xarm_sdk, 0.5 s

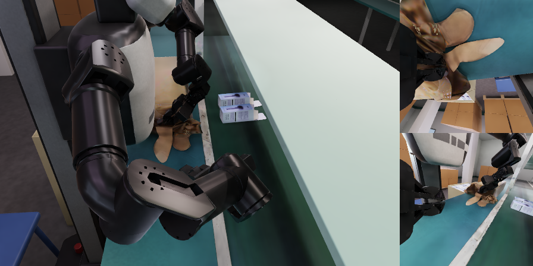R 175 -121 170, -42 78 -47, 39 -31 -87, 3. L 106 309 78, -61 26 -75, -72 22 66, 2. Camera 181 -809 818, 6 81 -58, 100 -7 0
right.set_servo_cartesian([175.1, -121.5, 169.6, -118.5, -10.0, 33.8])
right.set_gripper_position(31)
left.set_servo_cartesian([105.6, 309.1, 78.0, 138.5, 3.3, -109.7])
left.set_gripper_position(15)

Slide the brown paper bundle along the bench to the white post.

right.set_servo_cartesian([175.2, -121.3, 169.5, -118.5, -10.0, 33.8])
left.set_servo_cartesian([103.1, 325.7, 78.3, 137.6, 5.5, -108.2])
left.set_gripper_position(34)
